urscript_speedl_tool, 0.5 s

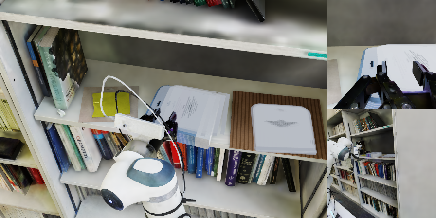R -4 838 756, 37 13 92, 93 -7 -37, 42. Camera 1354, -1 73 68, 100 1 0

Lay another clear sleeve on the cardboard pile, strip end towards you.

speedl(in_tool([-0.005, 0.084, -0.097, 0.26, 0.02, 0.63]), a=5)
rq_move(123)
